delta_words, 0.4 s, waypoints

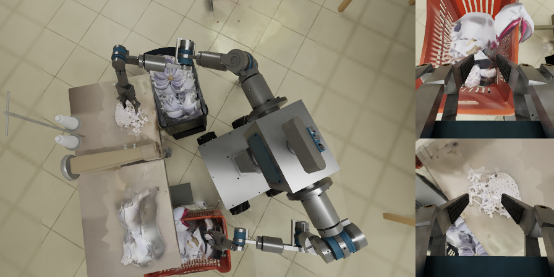R -455 1273 379, -14 94 -32, -92 -1 40, 68. L -9 1499 -393, -47 88 -8, -16 1 99, 46. Base. Camera 1394, 0 99 16, 100 0 0

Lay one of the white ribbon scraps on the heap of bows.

done
